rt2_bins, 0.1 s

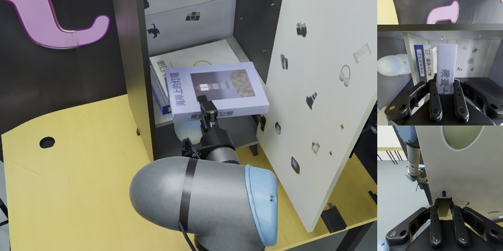R 268 -223 557, -2 82 -57, 100 3 0, 33. L 532 41 446, 100 -9 -1, 1 0 100, 35. Camera -190 322 1307, 60 -20 -77, -32 -95 0

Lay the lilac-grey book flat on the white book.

0 128 128 128 128 128 128 255 133 128 128 128 127 129 254
